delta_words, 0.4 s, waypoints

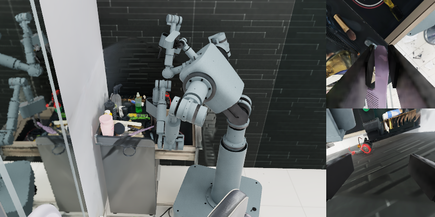R 15 879 1902, -29 95 12, -89 -32 32, 88. L -54 1150 1472, -6 100 -4, 64 0 -77, 20. Camera 1233, 0 56 83, 100 0 0

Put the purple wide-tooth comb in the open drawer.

R right 0 tipaway 0 close 1 L right 95 up 4 away 71 tipaway 5 ccw 18 tipright 14 close 7
